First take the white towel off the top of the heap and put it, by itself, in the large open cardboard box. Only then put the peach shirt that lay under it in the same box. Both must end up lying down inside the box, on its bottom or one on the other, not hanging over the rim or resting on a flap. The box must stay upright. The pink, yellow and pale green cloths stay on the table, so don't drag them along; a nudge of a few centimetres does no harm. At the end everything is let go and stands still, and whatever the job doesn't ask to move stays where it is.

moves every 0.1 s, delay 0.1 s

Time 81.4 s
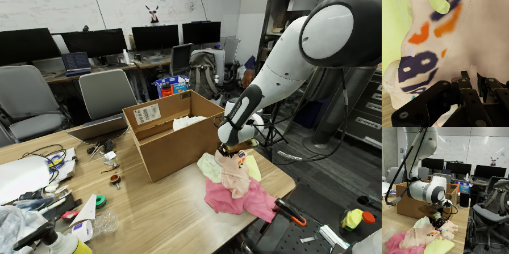C536 R538657391500600500402500482009e568504323

R500490499
R500480500
R500466500
R499454501
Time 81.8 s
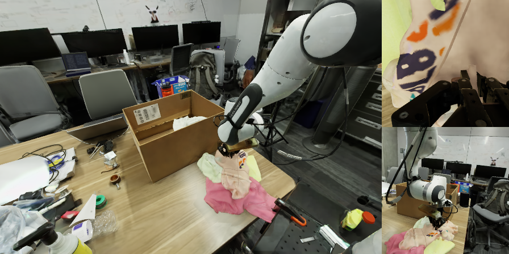C536 R539656391501600499402501482009e569503322

R499439501
R499430499
R498420498
R498415498
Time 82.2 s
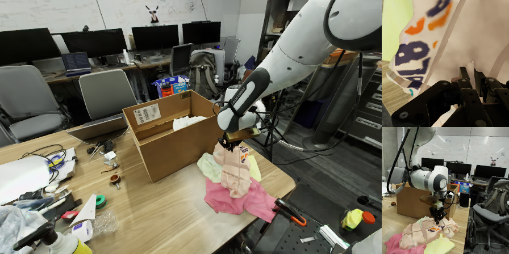C536 R539641392502600498402501482009e572496315

R497412498502500502490
R497412499503500503490
R496414501504500504490
R494415503504501505490
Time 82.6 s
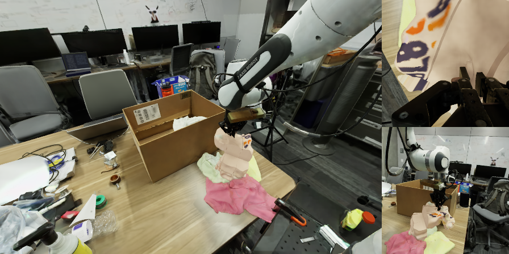C536 R539617392502600499402502482009e577486302

R492416505505501506490
R490417507505501507490
R489417508505500507490
R488416510505500507490
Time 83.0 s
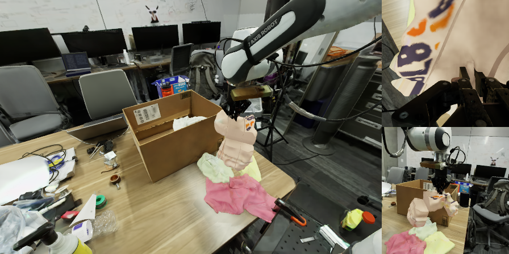C536 R538593393499600503401500484009e582481290

R488418511505500507490
R487420512504500507490
R488434511504499507490
R488447511503499506490
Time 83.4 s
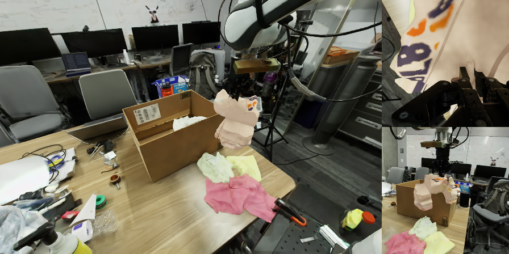C536 R537569395496600508401497486009e585479282

R489468509502498505490
R490484507501498504490
R491493507501498504490
R491496506501498504490
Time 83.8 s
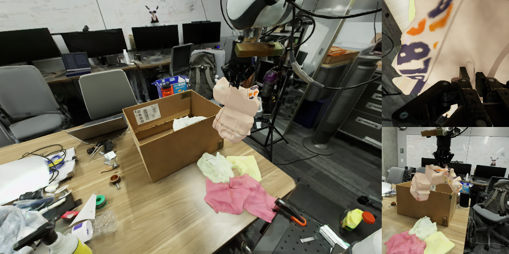C536 R536560396494599509401496486009e586478279

R491496506501498504490
R491496506501498504490
R493496507501498503490
R495497507
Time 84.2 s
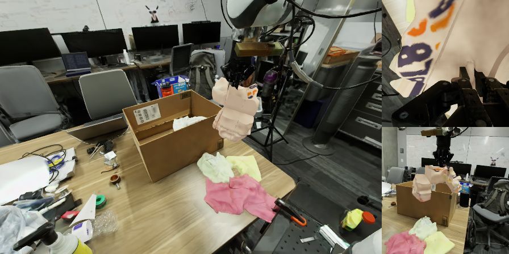C536 R535559396492599509401494486009e586478280

R496499506
R497501505
R498502504
R499502502
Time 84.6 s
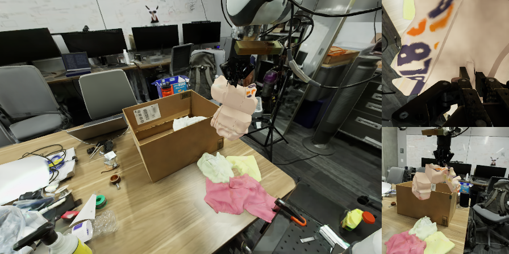C536 R534558397491599510402492484009e586479280

hold
hold
hold
hold
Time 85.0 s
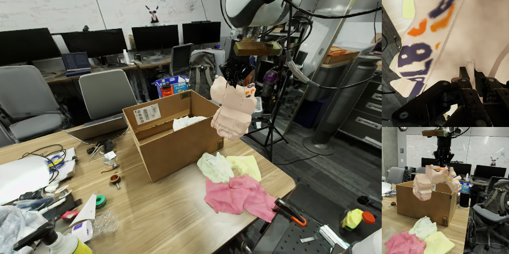C536 R534559398491599510402492484009e585479281

hold
hold
hold
hold
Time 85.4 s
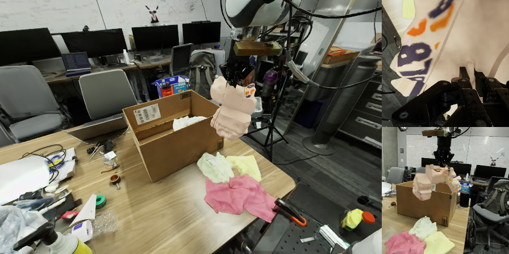C536 R534559398491599510402492484009e585479281

hold
hold
hold
hold
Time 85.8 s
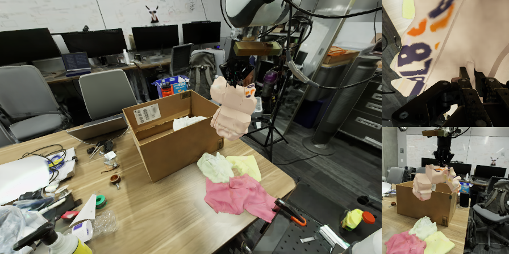C536 R534559398491599510402492484009e585479281

hold
hold
hold
hold
